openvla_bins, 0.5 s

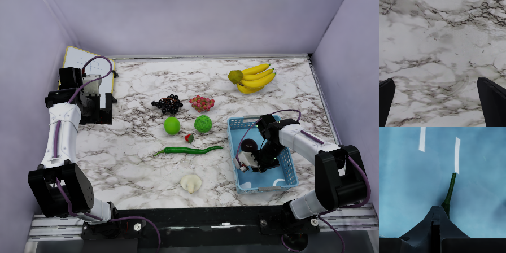R 271 164 986, -25 66 71, -39 -73 56, 1. L -325 -21 918, 0 4 100, 100 0 0, 89. Camera 964, 0 -49 -87

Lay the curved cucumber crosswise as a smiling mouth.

143 111 115 142 137 119 5 128 128 128 128 128 128 255
